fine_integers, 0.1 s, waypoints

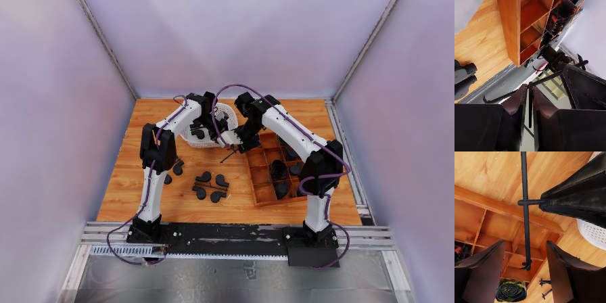R 333 -49 159, -5 35 -93, 81 57 17, 50. L 340 6 144, -27 -73 -63, 20 -69 70, 4. Camera -110 -2 853, 51 3 -86, 2 -100 -2
33307,-4866,15941,-13003,-25905,-4401,4973,33998,570,14403,22884,1006,-4276,362

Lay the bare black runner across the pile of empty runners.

33049,-4816,16182,-13040,-25769,-4480,4949,34028,517,14834,22834,1007,-4195,0
